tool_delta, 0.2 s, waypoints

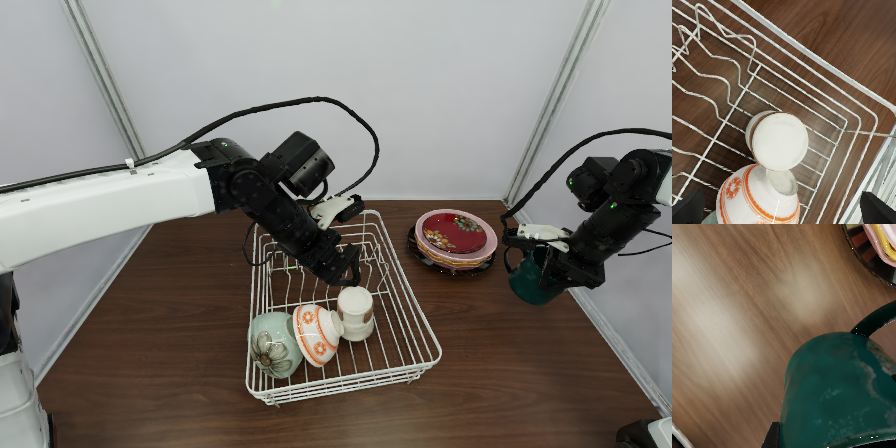R 381 433 357, -18 98 7, 54 4 84, 6. L -1 380 349, 52 85 12, 60 -26 -75, 93. Camera 582, 0 63 77, 100 0 0

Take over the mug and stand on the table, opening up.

R468520514495482505494 L491511514507492519501
